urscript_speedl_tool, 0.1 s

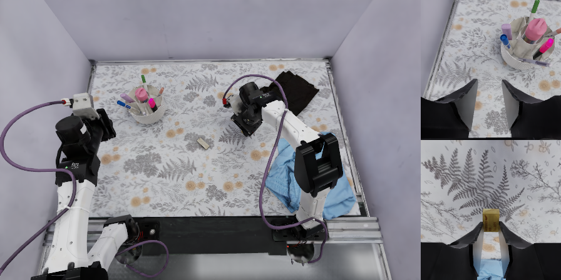R 139 851 371, -23 96 14, 65 4 76, 21. L -359 678 332, -16 45 88, 98 -1 18, 37. Camera 896, -1 93 37, 100 1 0

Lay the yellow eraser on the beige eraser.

speedl(in_tool([0.088, -0.121, -0.008, 0.00, 0.00, 0.00]), a=5) # right
rq_move(255) # right
speedl(in_tool([0.000, 0.000, 0.000, 0.00, 0.00, 0.00]), a=5) # left
rq_move(152) # left
